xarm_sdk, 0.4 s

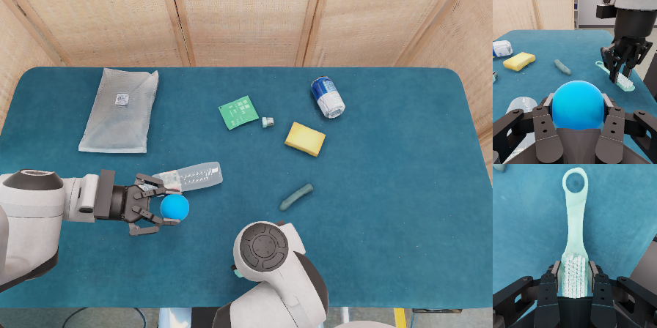R 306 -21 58, 0 2 -100, -88 -47 0, 32. L 408 168 137, 7 -93 -37, -100 -8 0, 51. Camera 254 -3 847, 35 2 -93, 7 -100 1
right.set_servo_cartesian([306.3, -21.4, 58.2, -179.8, 0.9, -62.0])
right.set_gripper_position(320)
left.set_servo_cartesian([407.9, 167.8, 137.4, 179.5, -68.2, -85.2])
left.set_gripper_position(509)

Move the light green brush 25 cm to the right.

right.set_servo_cartesian([309.3, -157.5, 78.3, -179.6, 0.1, -61.3])
right.set_gripper_position(3)
left.set_servo_cartesian([407.9, 167.8, 137.4, 179.5, -68.1, -85.3])
left.set_gripper_position(113)
